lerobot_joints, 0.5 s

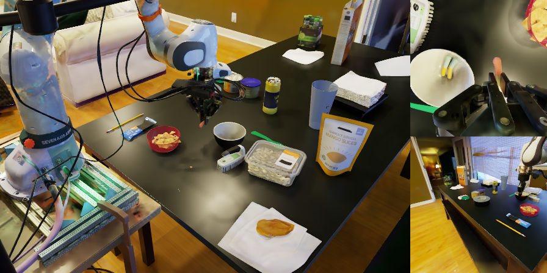R joints -29 21 8 -139 -11 162 -21, 462 -155 88, 1 -1 -100, -19 98 -1, 12. Camera -312 -816 716, 63 53 -57, 65 -76 0
{"j1.pos": -28.7, "j2.pos": 21.2, "j3.pos": 8.5, "j4.pos": -139.3, "j5.pos": -11.1, "j6.pos": 161.7, "j7.pos": -20.9, "grip.pos": 14}

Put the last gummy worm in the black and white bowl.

{"j1.pos": -31.3, "j2.pos": 25.5, "j3.pos": 4.5, "j4.pos": -126.5, "j5.pos": -4.1, "j6.pos": 152.9, "j7.pos": -5.6, "grip.pos": 0}
